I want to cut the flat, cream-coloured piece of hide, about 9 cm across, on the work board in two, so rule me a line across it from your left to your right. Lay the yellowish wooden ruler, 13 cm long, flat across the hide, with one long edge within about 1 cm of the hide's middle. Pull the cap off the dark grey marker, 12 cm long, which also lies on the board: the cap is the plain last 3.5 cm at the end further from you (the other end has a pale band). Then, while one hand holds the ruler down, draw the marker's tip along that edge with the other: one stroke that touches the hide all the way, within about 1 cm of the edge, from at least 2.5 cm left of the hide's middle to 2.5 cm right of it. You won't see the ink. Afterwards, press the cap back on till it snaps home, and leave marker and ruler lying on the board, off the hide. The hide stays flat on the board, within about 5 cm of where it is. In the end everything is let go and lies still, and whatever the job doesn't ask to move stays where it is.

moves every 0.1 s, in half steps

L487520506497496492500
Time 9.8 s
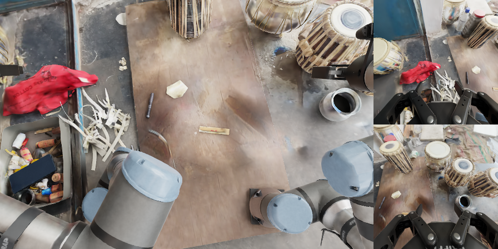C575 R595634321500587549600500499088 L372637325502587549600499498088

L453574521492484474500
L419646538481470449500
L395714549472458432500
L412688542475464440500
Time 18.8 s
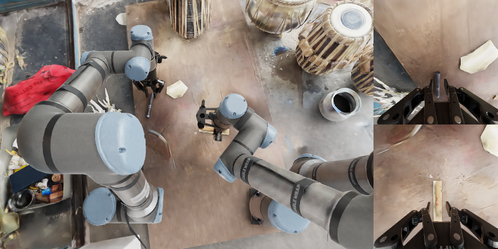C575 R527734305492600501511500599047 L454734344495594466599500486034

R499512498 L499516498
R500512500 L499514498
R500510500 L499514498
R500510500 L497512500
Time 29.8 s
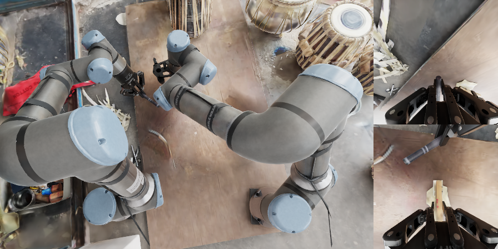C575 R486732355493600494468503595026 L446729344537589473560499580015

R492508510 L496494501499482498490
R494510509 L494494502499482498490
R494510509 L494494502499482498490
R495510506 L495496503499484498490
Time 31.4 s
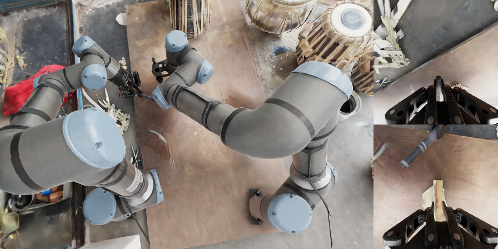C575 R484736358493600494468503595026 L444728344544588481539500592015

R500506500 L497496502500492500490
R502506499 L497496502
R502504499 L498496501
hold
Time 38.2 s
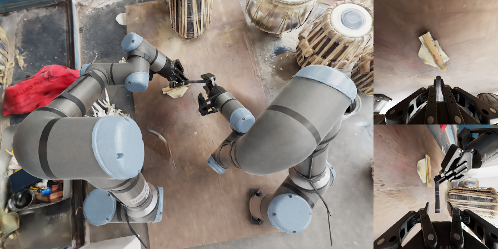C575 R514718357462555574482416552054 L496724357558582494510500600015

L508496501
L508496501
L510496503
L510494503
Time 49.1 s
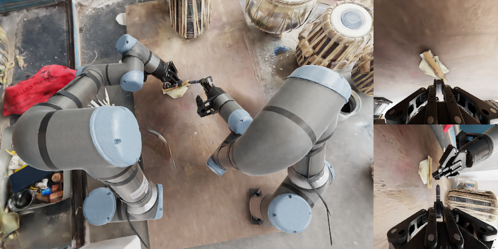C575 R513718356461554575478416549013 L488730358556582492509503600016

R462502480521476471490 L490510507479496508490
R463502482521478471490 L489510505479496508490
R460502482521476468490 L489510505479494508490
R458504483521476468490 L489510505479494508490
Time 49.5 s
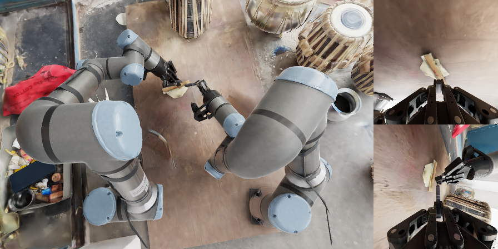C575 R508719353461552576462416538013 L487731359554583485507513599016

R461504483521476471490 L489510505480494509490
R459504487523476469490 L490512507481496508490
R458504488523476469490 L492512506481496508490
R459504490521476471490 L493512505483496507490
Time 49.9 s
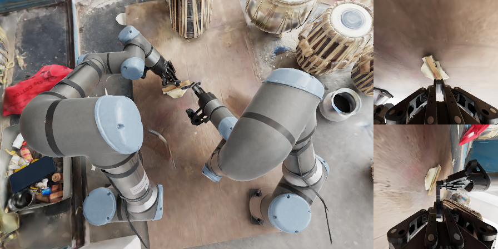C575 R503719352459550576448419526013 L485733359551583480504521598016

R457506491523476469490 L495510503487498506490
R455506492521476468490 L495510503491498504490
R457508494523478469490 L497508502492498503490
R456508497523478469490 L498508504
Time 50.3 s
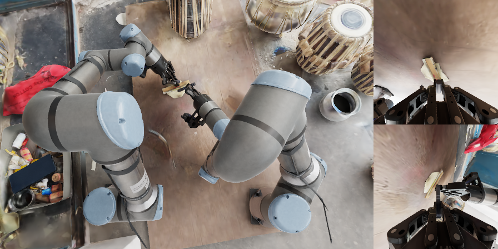C575 R497720351458548577436424513013 L485734360550583476502526596016

R457510498521478471490 L500508503
R457510498519478472490 L500506503
R466508500515482477490 L500506503
R467508501514484478490 L500504503
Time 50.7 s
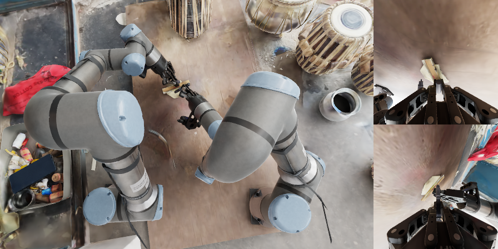C575 R492721351457547577427432501013 L485735360550583475502527596016

R470508502513484481490 L500504503
R471508501513484481490 L500504503
R471508501513486481490 L500504503
R473508500513486484490 L500504503
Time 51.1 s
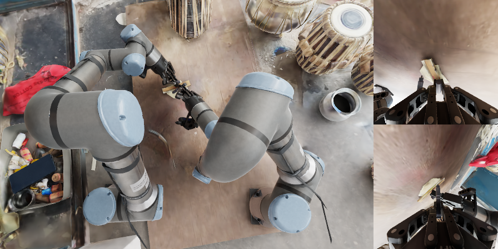C575 R489722351456546577422438492013 L485735360550583475502528596016

R480506499510490486490 L500504503
R484506502509492489490 L500504503
R486508500508492490490 L498504501
R487508502508492490490 L500506500
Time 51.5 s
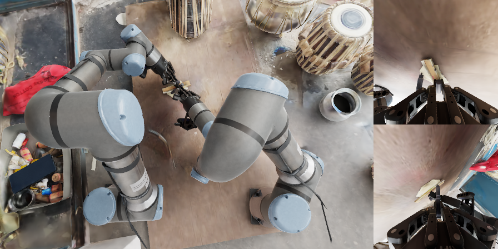C575 R487722351455546577419443487013 L485736360550583475502527596016

R487510502506492491490 L500506500
R487510502506494491490 L500506500
R490508502504494492490 L500506500
R494508502504496495490 L500506500
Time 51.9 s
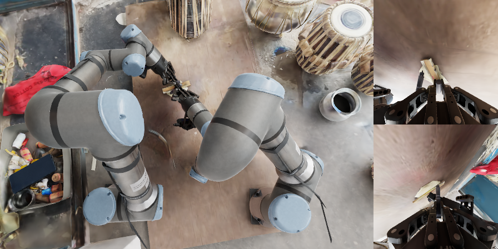C575 R485723351454546577418446483013 L485736360550583476502527596016

R497508502 L500506500
R498510501 L500504500
R500510503 L500504500
R501510502 L500504500
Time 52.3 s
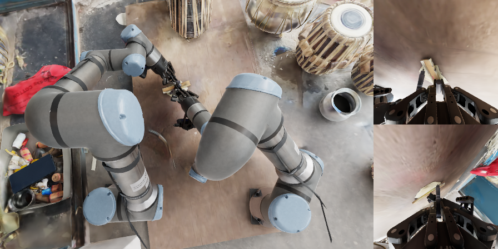C575 R485724351454545576417447482013 L485736360550583476502527596016

R501510502 L500504500
R501510502 L500504500
R504508502 L500504500
R505508504 L500504500
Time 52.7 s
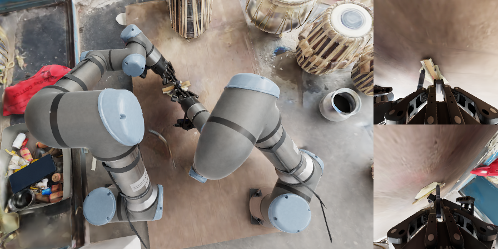C575 R485725351454545577417447482013 L485736360550583476502527596016

R508506504 L500504500
R508506504 L500504500
R509506506 L500504500
R512506506
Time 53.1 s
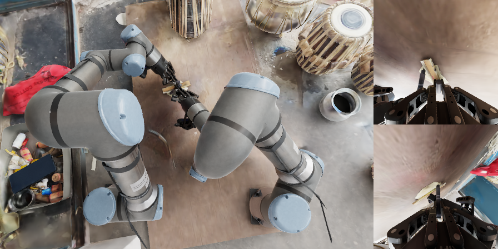C575 R485725352454545576418446481014 L485736360550583476502527596016

R511506505
R511506505
R508506504
R507506503
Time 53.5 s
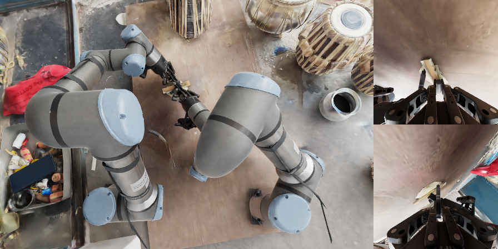C575 R485725352454545576418446481014 L485736360550583476502527596016

R507506503
R507506503
R506506501
R506506501
R506506501
R506506501
R506506501
R506504501
R506504501
R506504501
R512506506
R520508511
R531506513
R540506516
R546506517
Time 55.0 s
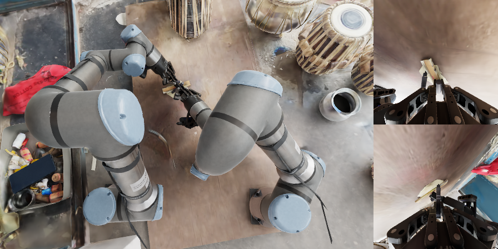C575 R488725353453544576418446481014 L485736360550583476502527596016

R541508513
R541508513
R540510511
R540510511
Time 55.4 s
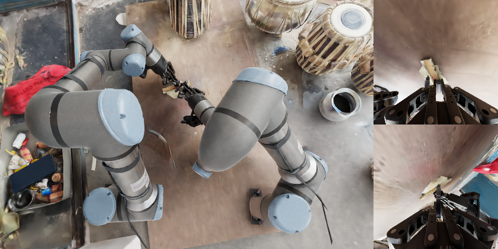C575 R492725355453544577418446481014 L485736360550583476502527596016

R537510511
R533510509
R530510508
R530510508
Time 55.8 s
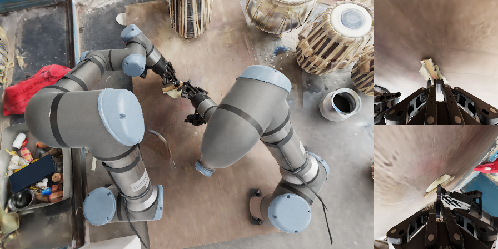C575 R494725356453544576418446481015 L485736360550583476502527596016

R530508508
R530508508
R526508506
R523508505
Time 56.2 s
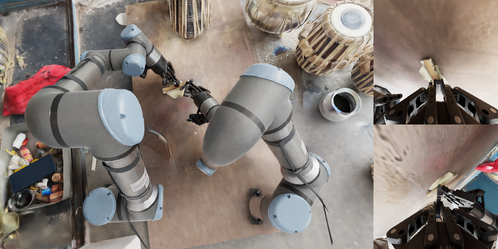C575 R498725357454544577418446481015 L485736360550583476502527596016

R521508505
R518508505
R517508503
R517508503
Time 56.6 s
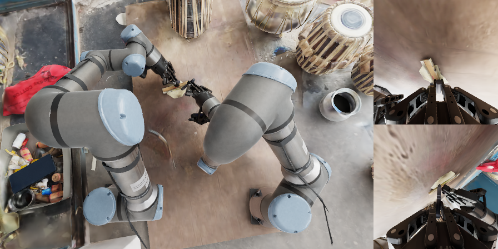C575 R499725358454545577418446481015 L485736360550583476502527596016

R517508503
R515508504
R514508502
R514508502
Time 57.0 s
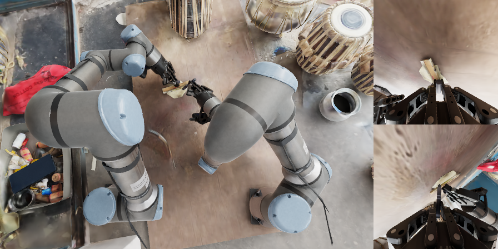C575 R500725358454545577418446481015 L485736360550583476502527596016

R514506502
R514506502
R514506502
R514506502
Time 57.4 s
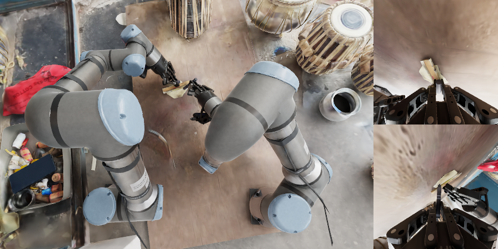C575 R501726358454545577418446481015 L485736360550583476502527596016

R514506502
R514506502
R511506502
R511506502
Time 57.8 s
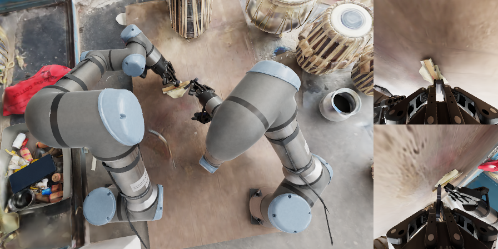C575 R502726359454545577418447481015 L485736360550583476502527596016

R508506501
R507506500
R506506501 L499504498
R504506499
R504506499
R504504499
R504504499
R504504499
R504504499 L499504498
R504504499
R504504499
R504504499
R504504499 L499504498
R509494499495504503490 L499500498
R514484495493506507490 L499496498
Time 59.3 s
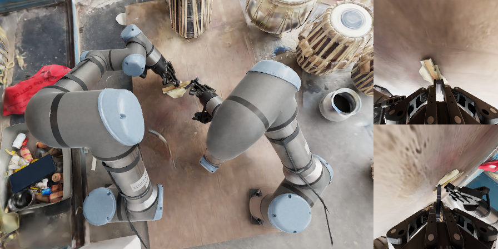C575 R503726359454545577418446482015 L485736360550583476502527596016

R517476493491510511490 L499494498
R515476494492508510490 L499492498
R520478493488514518487 L500488497503502500490
R521482492483520524487 L502484496
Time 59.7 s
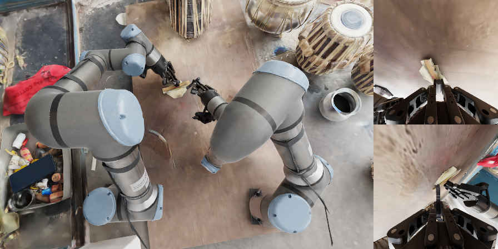C575 R505723358455546576420442487014 L485736360550583476502527596016

R520488493483520524487 L502484496504502499490
R523490494480522527490 L505482497509502499490
R524492493479524529490 L507482495510502498490
R521492492481522528490 L507484495512502496490
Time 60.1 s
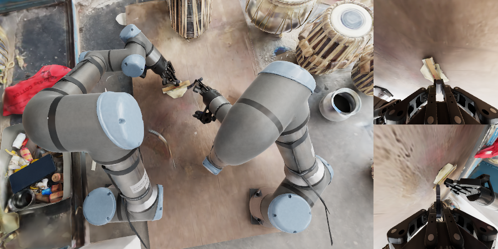C575 R507722357456547577426433499014 L485734360550583477503525597016

R523492494479524529490 L507486495512502496490
R523494494479524529490 L507486495512502496490
R521494495479522529490 L507486495513502498490
R519494496479524529490 L505486497515502497490
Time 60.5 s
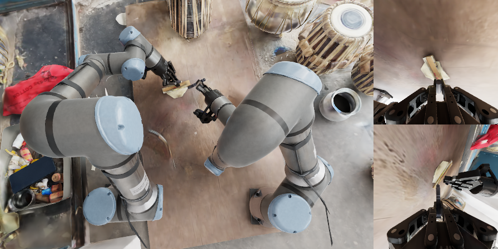C575 R510722356458549577435425512013 L486733359551584481504520598016

R518494497479522529490 L505486497515502497490
R517492496481522528490 L505486497512502496490
R513494498485518523490 L505490497510500498490
R513492498482522527490 L505488497512500496490
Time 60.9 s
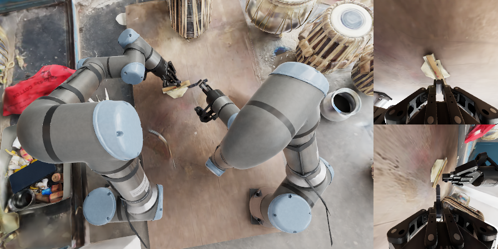C575 R511721356459550576446419524013 L486732358552584485505515599016

R514492500479526532490 L507486495514502495490
R516490501475530537490 L508484494517502496490
R516490501470532541490 L508482494518502495490
R515488504469534544490 L509482496519502496490
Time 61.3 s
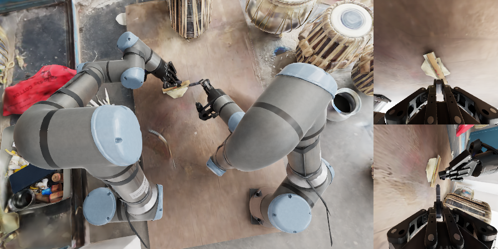C575 R513720356461552576461416537013 L487730358554584490506508599016

R514488502468534545490 L509482496521502495490
R510490503475528534490 L507486495515502497490
R508494501483518524490 L505488497510502498490
R506496501490512514490 L503492498506502498490
